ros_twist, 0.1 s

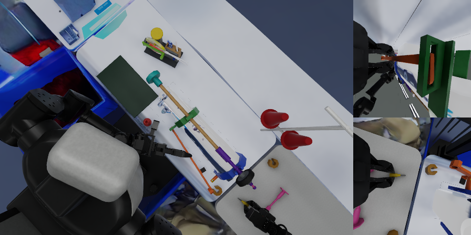R 256 -578 15, -4 26 -97, 98 18 1, 13. L 228 -197 77, 54 -84 -1, 1 0 100, 16. Camera 263 -78 1104, 5 5 -100, 71 -70 0

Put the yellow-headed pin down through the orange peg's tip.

right_twist: {linear: {x: 0.000, y: 0.000, z: 0.000}, angular: {x: 0.00, y: 0.00, z: 0.00}}
right_gripper: {position: 0.000}
left_twist: {linear: {x: 0.005, y: 0.037, z: 0.028}, angular: {x: 0.00, y: 0.00, z: 0.00}}
left_gripper: {position: 0.000}
